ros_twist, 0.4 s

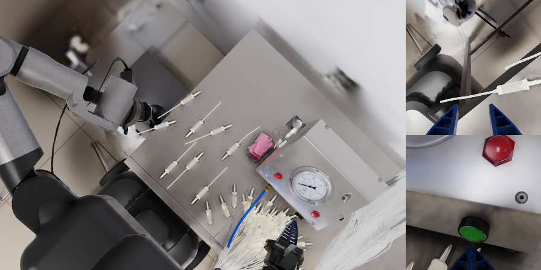R 335 -319 54, 86 24 -45, 26 -97 0, 0. L 239 270 117, 5 0 -100, 76 -65 4, 27. Camera 287 50 1232, 4 3 -100, 70 -71 1

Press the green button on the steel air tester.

right_twist: {linear: {x: 0.024, y: 0.007, z: -0.004}, angular: {x: 0.00, y: 0.00, z: 0.00}}
right_gripper: {position: 0.000}
left_twist: {linear: {x: 0.000, y: 0.000, z: 0.000}, angular: {x: 0.00, y: 0.00, z: 0.00}}
left_gripper: {position: 0.027}
